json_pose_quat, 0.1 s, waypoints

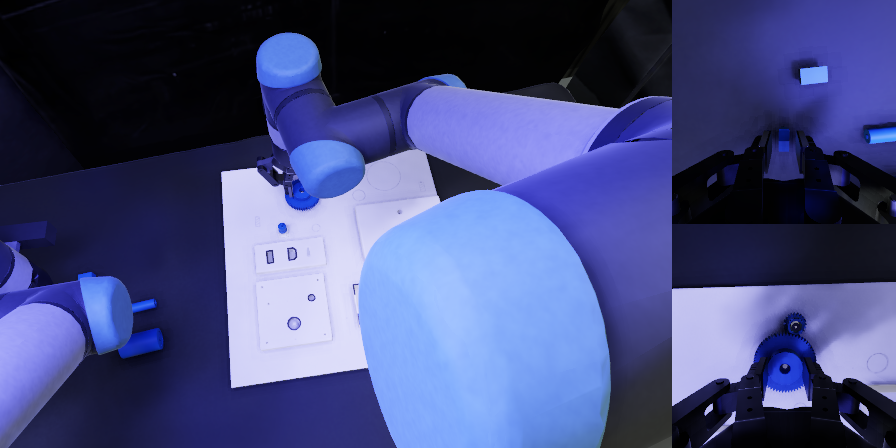R 564 -52 46, 0 0 -100, -15 -99 0, 31. L 442 351 31, 0 0 -100, -12 -99 0, 23. Camera 146 8 748, 43 -12 -90, -26 -97 1
{"right": {"position": [0.564, -0.052, 0.046], "rotation": [0.001, 0.997, -0.075, -0.001], "gripper": 0.031}, "left": {"position": [0.442, 0.351, 0.031], "rotation": [0.002, -0.998, 0.062, 0.002], "gripper": 0.023}}

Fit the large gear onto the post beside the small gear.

{"right": {"position": [0.562, -0.052, 0.041], "rotation": [0.000, 0.997, -0.074, -0.006], "gripper": 0.000}, "left": {"position": [0.442, 0.352, 0.031], "rotation": [0.000, -0.998, 0.059, 0.001]}}
